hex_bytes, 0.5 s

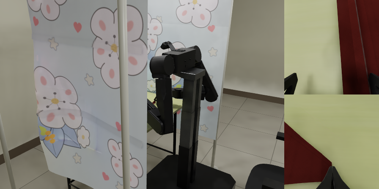R 111 764 1965, -69 56 46, 55 0 83, 0. L -141 751 1657, -63 73 25, 55 20 81, 100. Camera 795, 0 34 94, 100 0 0

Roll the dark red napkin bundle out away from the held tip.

8008008008007FE800FFF7D85D68357FB80B7F3020
